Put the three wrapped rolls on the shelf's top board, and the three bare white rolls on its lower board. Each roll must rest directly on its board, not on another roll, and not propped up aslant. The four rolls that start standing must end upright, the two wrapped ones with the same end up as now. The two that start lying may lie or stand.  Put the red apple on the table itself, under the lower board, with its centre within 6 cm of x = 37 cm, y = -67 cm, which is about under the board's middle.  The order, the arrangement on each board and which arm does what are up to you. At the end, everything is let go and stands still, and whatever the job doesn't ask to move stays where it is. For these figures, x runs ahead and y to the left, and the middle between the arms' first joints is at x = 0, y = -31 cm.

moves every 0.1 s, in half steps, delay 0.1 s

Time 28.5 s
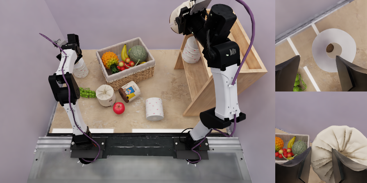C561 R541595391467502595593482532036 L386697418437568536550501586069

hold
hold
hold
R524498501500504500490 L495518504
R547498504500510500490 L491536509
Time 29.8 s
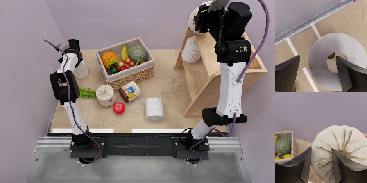C561 R564598397483506598597483518036 L382709421436568536549500587069

R568474486509510500490 L496516503
R566472485509510500490 L497516501
R565472488509510500490 L497514501
R565470491509510500490 L497514501
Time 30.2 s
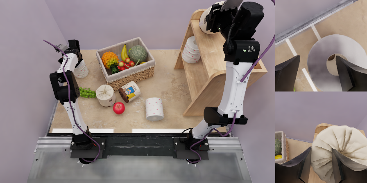C561 R577598397491507599598484510036 L382710421436567536549500587069

R552478495505508498490 L497512501
R538488500501506498490 L498512499
R516506504494500499490 L499510497
R504516505489498499490 L502506496
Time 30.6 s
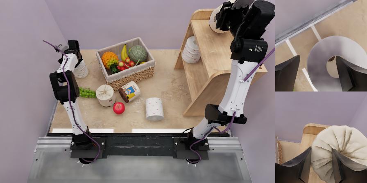C561 R586597397496505600599484504036 L382710422436568537550500587069

R501516498492498498490 L502504496
R499514493 L502504496
R499504488 L502504496
R500496487 L502504496
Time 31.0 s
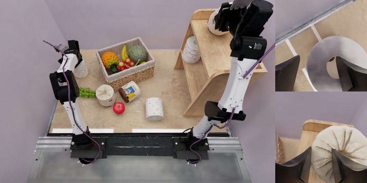C561 R586600399496510599599485506036 L382711422437568537550500586069

R499494488 L502504496
R499494488 L502502496
R500494487 L502502496
R499494488 L502502496
R499494488 L502502496
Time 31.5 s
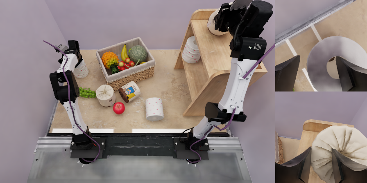C561 R586600399495510599599485506036 L382711422437568537550500586069

R499494488 L502502496
R501494489
R501496489
R501496494
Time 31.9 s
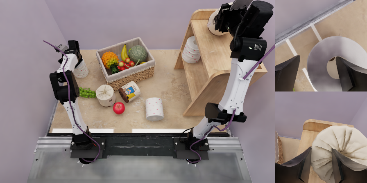C561 R586600398495510599598484506036 L382711421437568537550500586069

hold
hold
hold
hold
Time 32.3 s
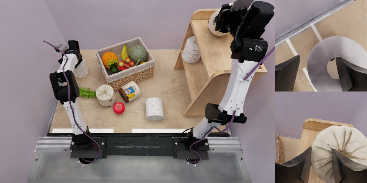C561 R586600397495510599598483506036 L382711421437568536550500586069

hold
hold
R501496503
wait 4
R502502505
R502504505
